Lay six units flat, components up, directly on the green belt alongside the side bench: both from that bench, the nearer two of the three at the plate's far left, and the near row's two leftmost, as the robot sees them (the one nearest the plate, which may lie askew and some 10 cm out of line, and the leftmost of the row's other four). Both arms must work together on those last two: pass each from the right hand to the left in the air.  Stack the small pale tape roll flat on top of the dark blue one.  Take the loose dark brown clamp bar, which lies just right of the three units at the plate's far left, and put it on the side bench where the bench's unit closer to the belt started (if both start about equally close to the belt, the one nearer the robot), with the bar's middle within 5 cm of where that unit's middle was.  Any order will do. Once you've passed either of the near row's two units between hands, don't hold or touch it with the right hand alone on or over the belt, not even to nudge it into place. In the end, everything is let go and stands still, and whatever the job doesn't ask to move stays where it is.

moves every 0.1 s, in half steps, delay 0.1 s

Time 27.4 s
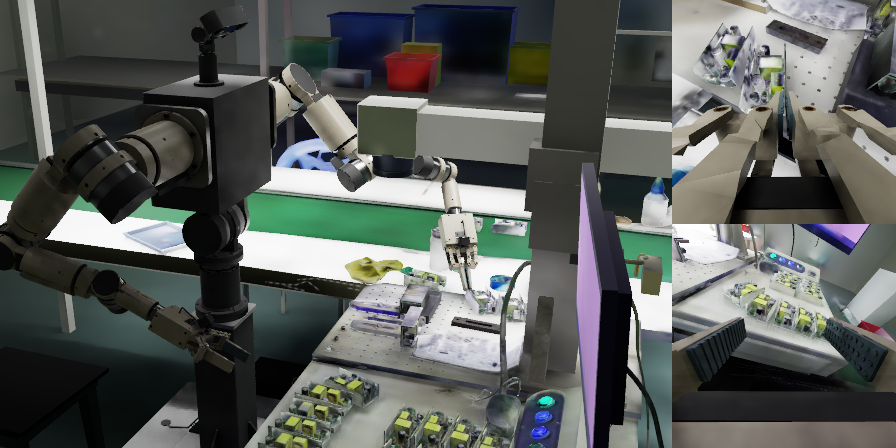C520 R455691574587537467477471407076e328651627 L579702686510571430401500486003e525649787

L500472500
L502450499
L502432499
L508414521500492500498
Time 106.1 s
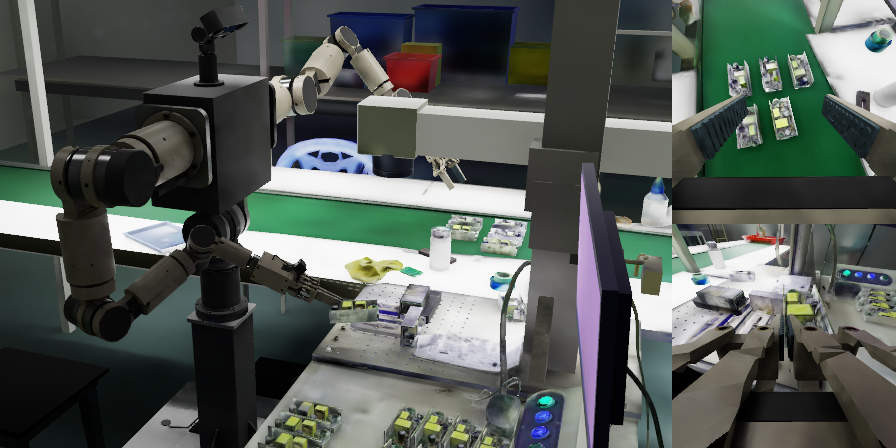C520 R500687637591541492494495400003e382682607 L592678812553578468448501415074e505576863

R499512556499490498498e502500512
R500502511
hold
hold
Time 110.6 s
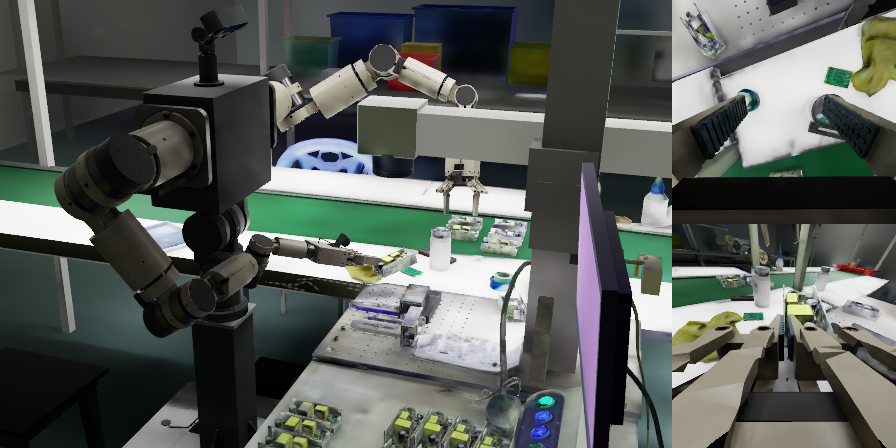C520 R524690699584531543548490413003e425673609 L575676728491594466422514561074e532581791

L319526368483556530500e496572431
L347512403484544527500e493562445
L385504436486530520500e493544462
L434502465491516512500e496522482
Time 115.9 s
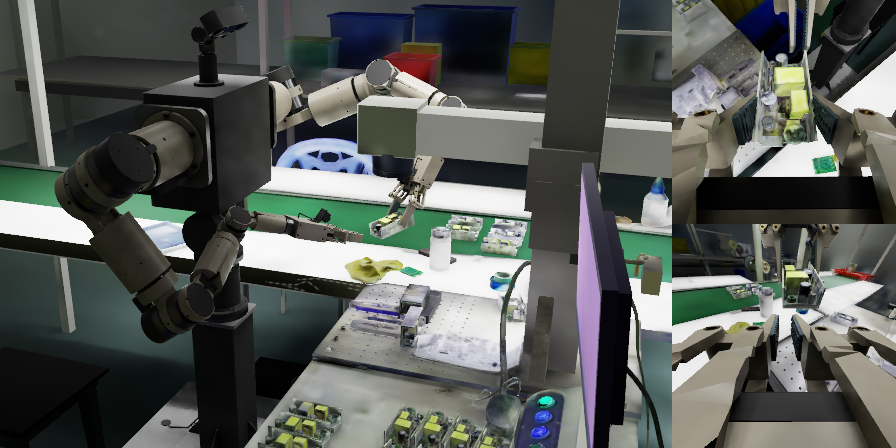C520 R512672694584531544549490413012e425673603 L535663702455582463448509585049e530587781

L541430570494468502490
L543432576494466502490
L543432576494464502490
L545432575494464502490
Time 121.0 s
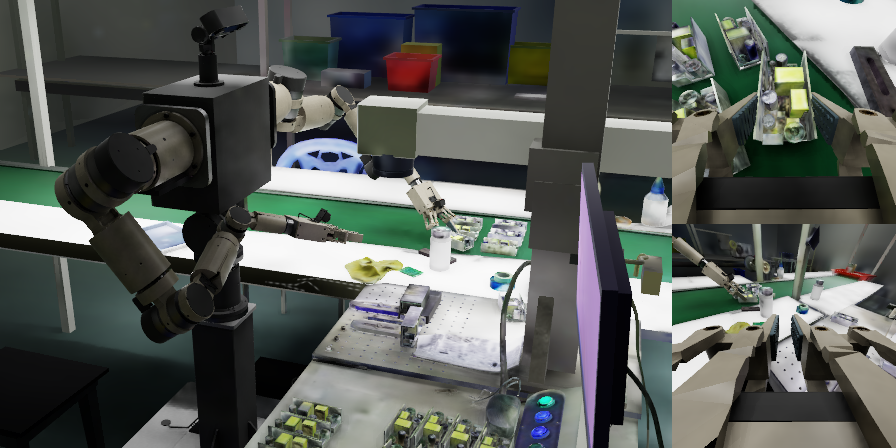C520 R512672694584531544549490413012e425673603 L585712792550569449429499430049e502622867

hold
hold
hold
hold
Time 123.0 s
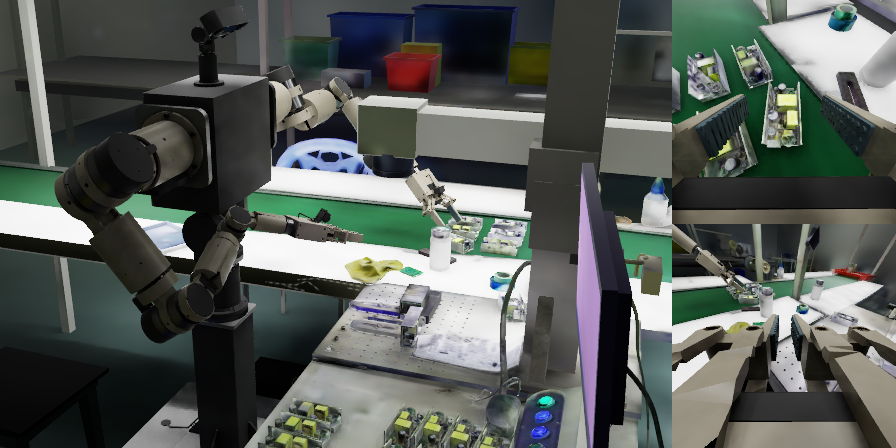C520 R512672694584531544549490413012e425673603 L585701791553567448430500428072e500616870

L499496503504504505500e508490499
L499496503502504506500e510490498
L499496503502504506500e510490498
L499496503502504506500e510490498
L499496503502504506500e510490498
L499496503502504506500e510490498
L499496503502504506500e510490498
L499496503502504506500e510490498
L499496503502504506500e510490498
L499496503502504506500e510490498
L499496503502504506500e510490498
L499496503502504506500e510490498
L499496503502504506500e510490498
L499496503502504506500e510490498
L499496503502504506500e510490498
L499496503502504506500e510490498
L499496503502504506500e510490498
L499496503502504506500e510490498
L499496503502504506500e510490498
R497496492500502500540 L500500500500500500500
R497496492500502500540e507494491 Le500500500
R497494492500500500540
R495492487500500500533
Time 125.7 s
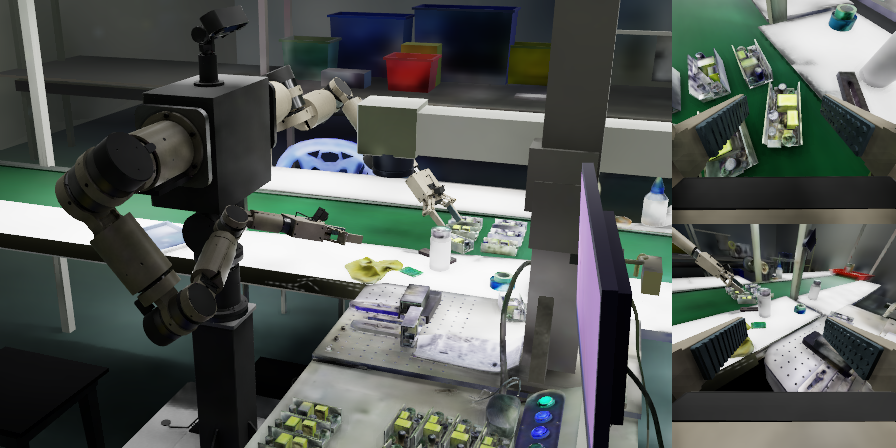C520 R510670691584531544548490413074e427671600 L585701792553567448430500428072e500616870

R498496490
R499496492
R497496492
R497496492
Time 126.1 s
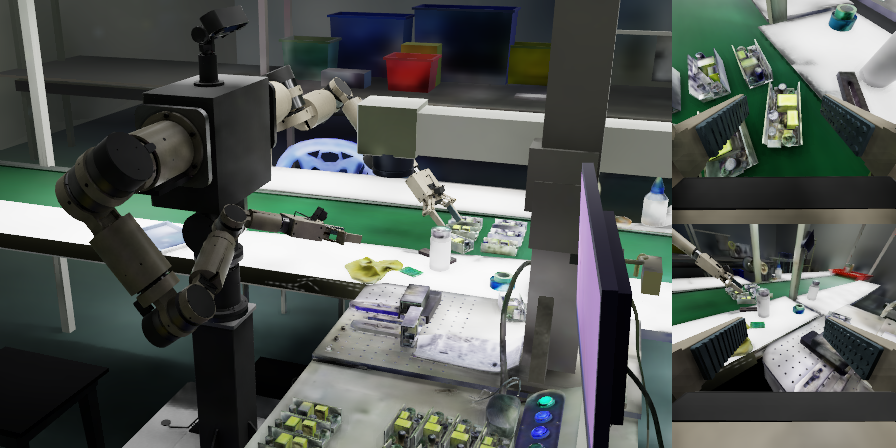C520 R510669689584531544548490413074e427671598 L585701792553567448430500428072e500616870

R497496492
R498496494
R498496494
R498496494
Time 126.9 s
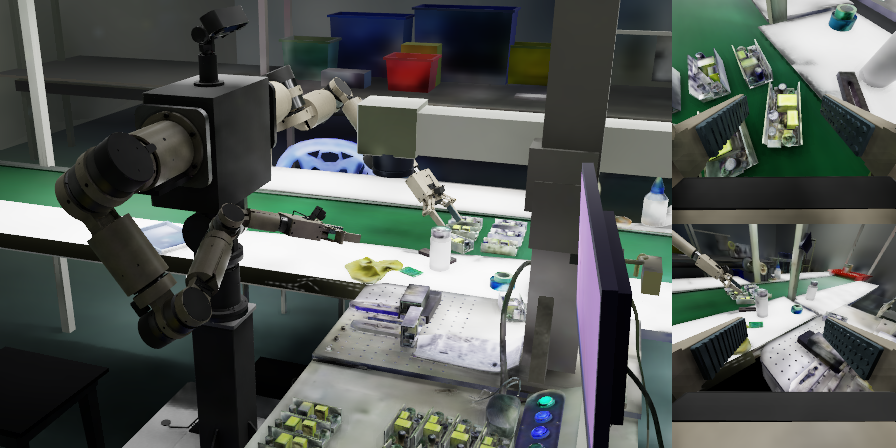C520 R509668686584531544548490413074e425672597 L585701792553567448430500428072e500616870

R499498496
R499498496
R499498496
R498498494
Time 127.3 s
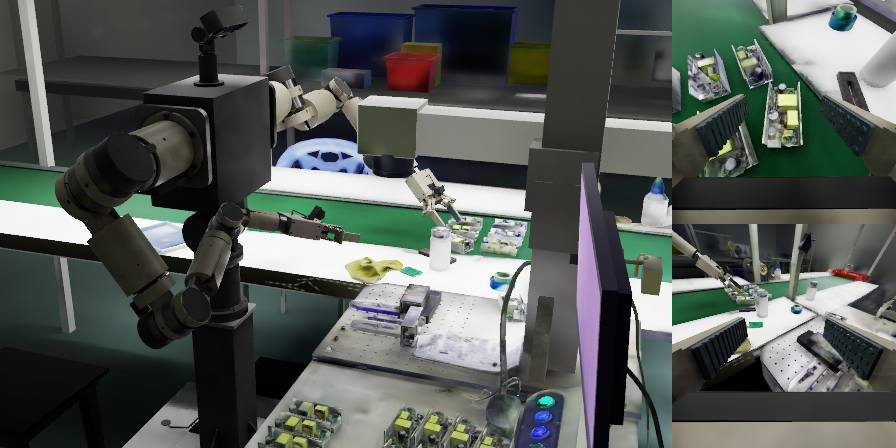C520 R509668686584531544548490413074e424672597 L585701792553567448430500428072e500616870

R498498494
R499498496e489508504
Re488508507
hold
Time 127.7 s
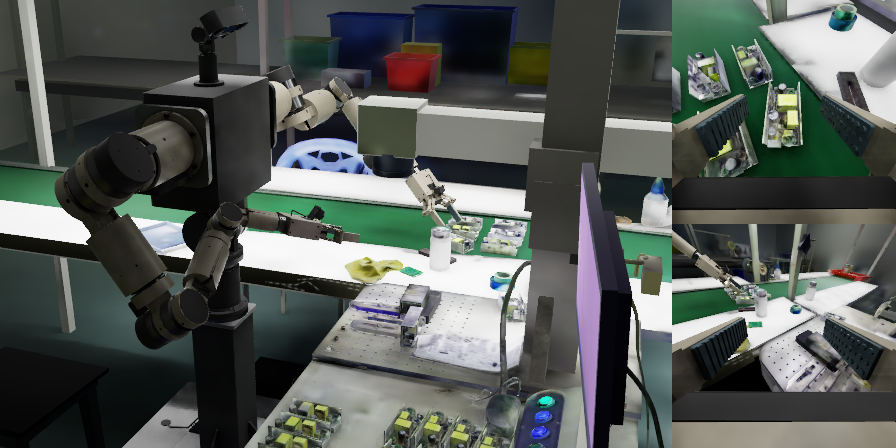C520 R508667685584531544548490413074e423673597 L585701792553567448430500428072e500616870

hold
hold
hold
hold
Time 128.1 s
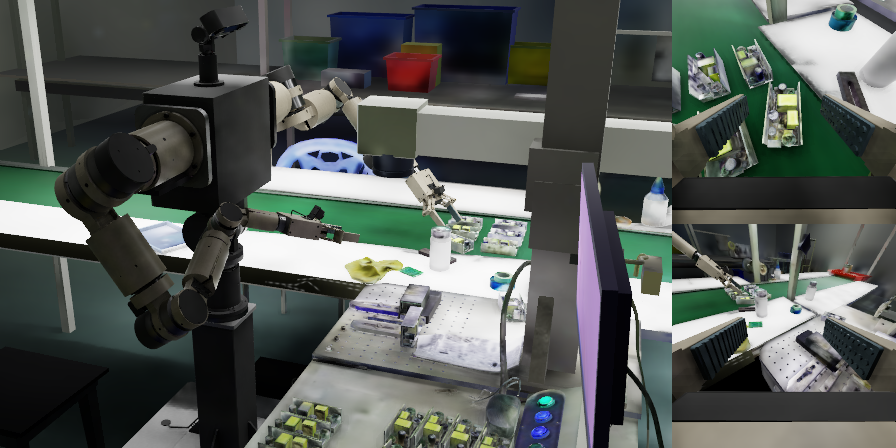C520 R508667685584531544548490413074e423673597 L585701792553567448430500428072e500616870

hold
hold
hold
hold
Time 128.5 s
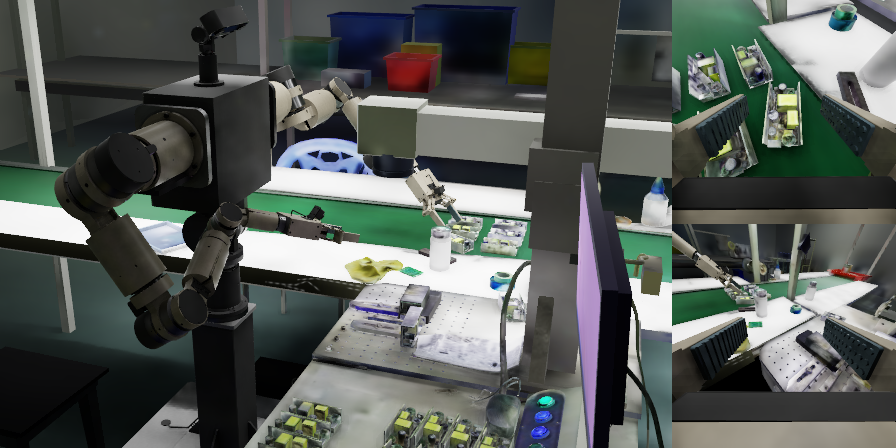C520 R508667685584531544548490413074e423673597 L585701792553567448430500428072e500616870

hold
hold
hold
hold
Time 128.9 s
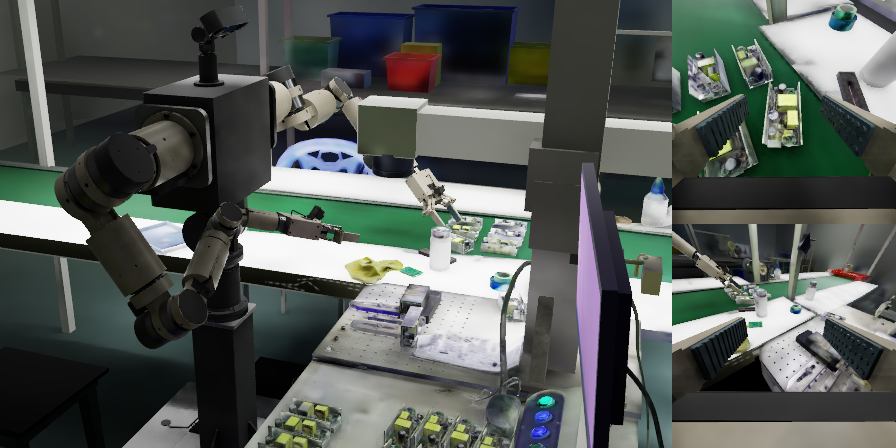C520 R508667685584531544548490413074e423673597 L585701792553567448430500428072e500616870

done
